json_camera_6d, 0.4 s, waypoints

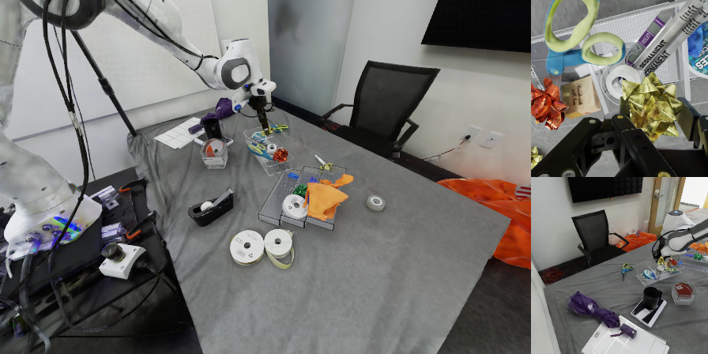R 3 -214 853, 25 71 65, -13 -64 75, 48. Camera 537, -6 -74 -67
{"arm": {"position": [0.003, -0.214, 0.853], "rotation": [-0.958, 0.277, 0.069, -0.132, -0.644, 0.753], "gripper": 0.048}}

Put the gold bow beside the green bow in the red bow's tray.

{"arm": {"position": [0.004, -0.217, 0.868], "rotation": [-0.958, 0.276, 0.075, -0.134, -0.664, 0.736], "gripper": 0.009}}
